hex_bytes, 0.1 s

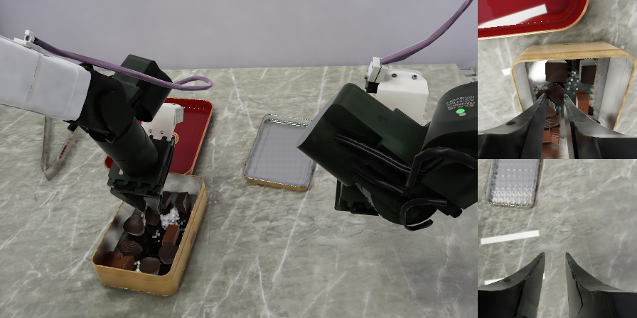R 151 378 352, 13 58 81, 99 -1 -15, 27. L -152 477 418, 9 94 34, 97 -2 -22, 25. Camera 516, -1 68 73, 100 2 0

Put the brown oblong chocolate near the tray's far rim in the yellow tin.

800800800800800800B5C7FB7FD7FF800800800A45
